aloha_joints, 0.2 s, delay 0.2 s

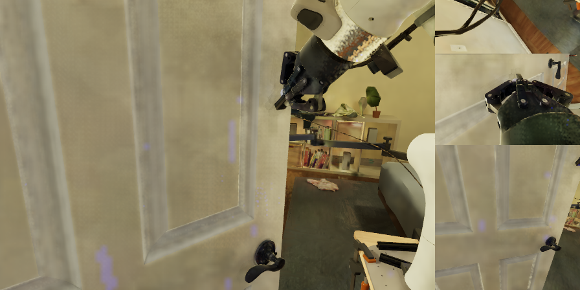R joints 30 -27 16 -128 -44 96 8, 400 165 486, 51 -59 -63, -45 44 -78, 0. Camera 362 726 548, 28 -92 -26, -96 -29 0
[0.529, -0.474, 0.280, -2.230, -0.771, 1.671, 0.140, 0.00]

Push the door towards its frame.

[0.533, -0.482, 0.282, -2.209, -0.789, 1.687, 0.137, 0.00]
